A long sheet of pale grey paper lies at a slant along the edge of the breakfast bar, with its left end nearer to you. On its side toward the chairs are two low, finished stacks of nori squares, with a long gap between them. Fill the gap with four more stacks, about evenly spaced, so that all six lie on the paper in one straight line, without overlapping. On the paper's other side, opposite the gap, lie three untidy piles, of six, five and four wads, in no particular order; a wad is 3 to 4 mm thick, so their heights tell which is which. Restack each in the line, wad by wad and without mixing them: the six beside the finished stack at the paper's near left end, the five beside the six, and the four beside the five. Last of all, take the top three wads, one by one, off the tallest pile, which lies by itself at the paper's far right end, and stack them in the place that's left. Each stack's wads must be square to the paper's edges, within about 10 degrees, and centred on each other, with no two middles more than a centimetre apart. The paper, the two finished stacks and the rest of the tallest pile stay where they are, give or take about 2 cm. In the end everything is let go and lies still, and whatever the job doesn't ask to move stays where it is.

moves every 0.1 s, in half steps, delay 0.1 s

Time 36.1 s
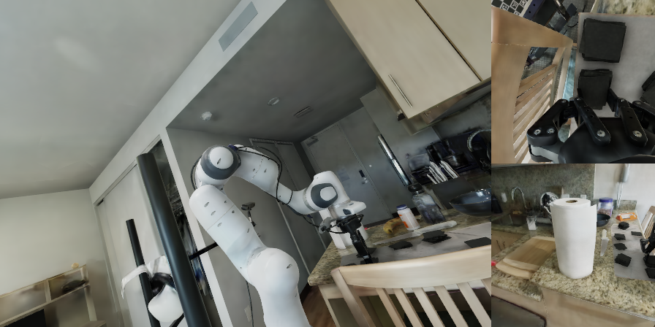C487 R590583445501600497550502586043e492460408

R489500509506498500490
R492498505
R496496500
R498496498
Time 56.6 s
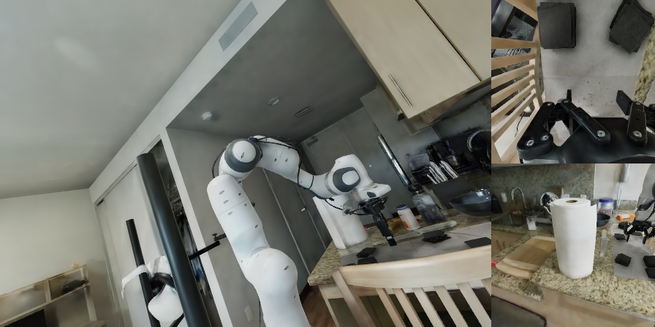C487 R620576445503600503555496583074e513461412

R618510475493504508500
R616512475493504508500
R608514474491504507500
R598514475492502505500
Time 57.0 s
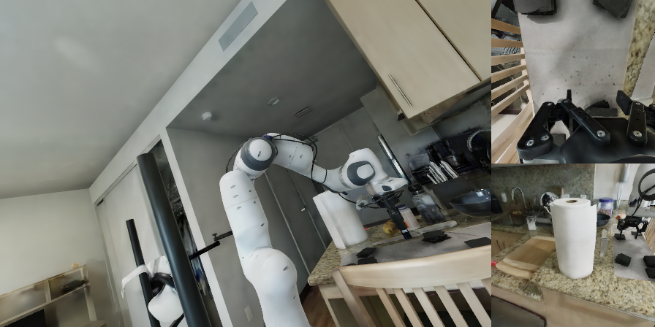C487 R635576444502600503557496582074e526463414

R570514477492502505500
R560516478494502506500
R550516478494502506500
R548514476494502506500
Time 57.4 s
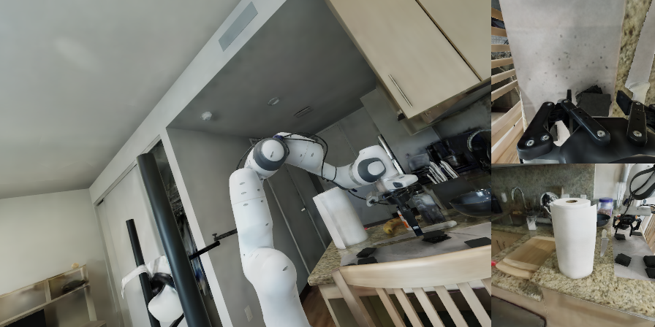C487 R644577443502600503558496581074e534466416

R544514477494502506500
R534512478494502506500
R528516480494502506500
R522520480494504506500
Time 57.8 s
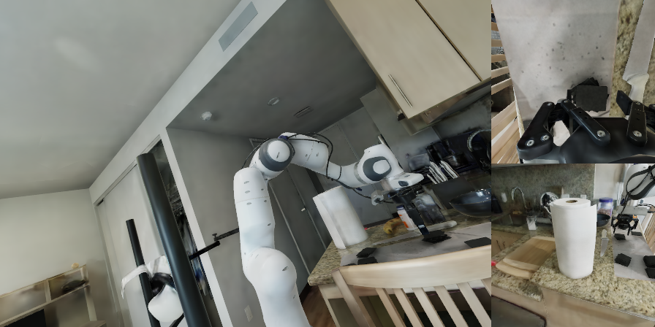C487 R649578443502600503559496580074e538468416

R520522479494504506500
R518522479494504506500
R518522479494504506500
R515522481494504504500
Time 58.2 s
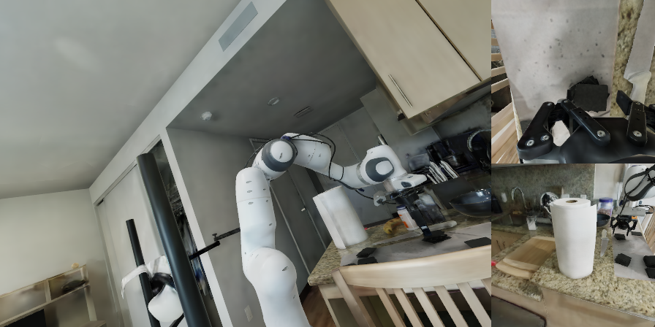C487 R650580442501600503560497580074e540469417

R513518481494504504500
R511514481494504504500
R513510481494504502500
R513510481494504502500
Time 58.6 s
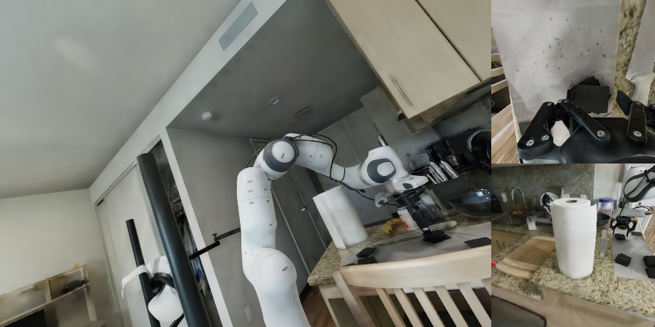C487 R650581442501600503560498580074e541470417

R513510481494504502500
R513510483494504502500
R511508485494504502500
R509506489
R504504494
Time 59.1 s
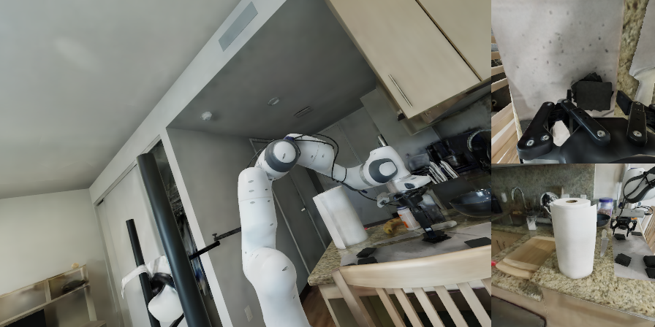C487 R652582440501600501561499579074e542471417

hold
R496498500
R496496500
R496496502
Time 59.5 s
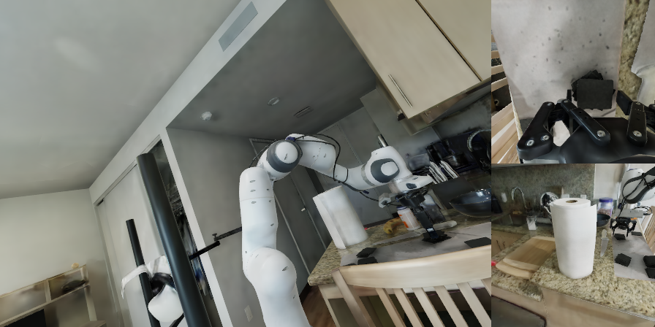C487 R653583440500600500561500579074e543471417

R496498502
R496498502
R496498502
R496498502
R496498502
R496498502
R496498502500500500471
R496498502500500500471
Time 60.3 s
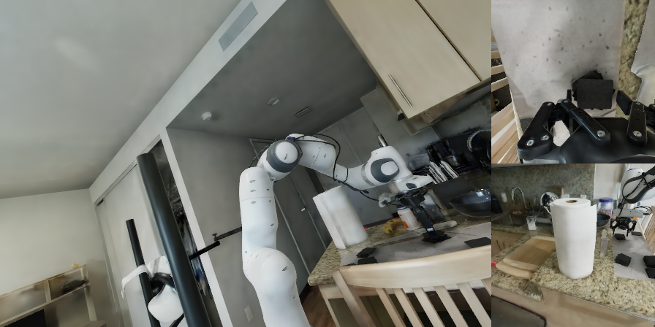C487 R652583440500600500561500579073e543471417

R496498502500500500474
R496498502500500500484
R496498502500500500492
R496498502500500500492
